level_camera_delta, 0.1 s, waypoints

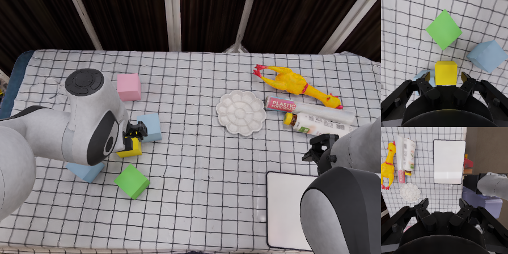R 252 517 93, -1 100 1, -7 1 -100, 85. L -182 731 251, 1 100 0, -99 1 -15, 85. Camera 831, 2 93 38, 100 -2 0

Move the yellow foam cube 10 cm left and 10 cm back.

L499542499500499500500
